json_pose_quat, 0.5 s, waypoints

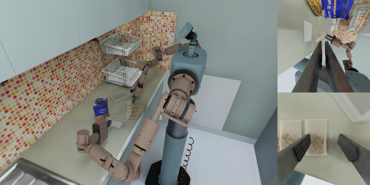R 437 -126 33, 32 13 -94, 36 -93 -1, 65. L 431 295 129, 11 -94 -33, 15 -31 94, 5. Camera -70 995 951, 31 -76 -56, -93 -38 0
{"right": {"position": [0.437, -0.126, 0.033], "rotation": [0.034, -0.968, -0.181, -0.170], "gripper": 0.065}, "left": {"position": [0.431, 0.295, 0.129], "rotation": [0.581, 0.809, 0.095, 0.002], "gripper": 0.005}}

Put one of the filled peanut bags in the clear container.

{"right": {"position": [0.430, -0.120, 0.045], "rotation": [0.038, -0.967, -0.188, -0.169], "gripper": 0.066}, "left": {"rotation": [0.581, 0.808, 0.095, -0.001], "gripper": 0.000}}
